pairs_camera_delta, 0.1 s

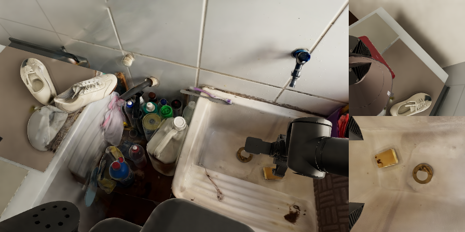R 375 149 813, 23 26 94, 23 -95 20, 89. L -556 -33 426, -46 3 89, 85 -27 45, 8. Camera 751, 0 -45 -89

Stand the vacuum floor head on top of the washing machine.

R: position x=+5 y=+12 z=+19 rotation rx=-2.4 ry=+1.0 rz=-2.7 | L: position x=-36 y=+0 z=+8 rotation rx=+0.0 ry=-1.8 rz=-2.4 grip=-8
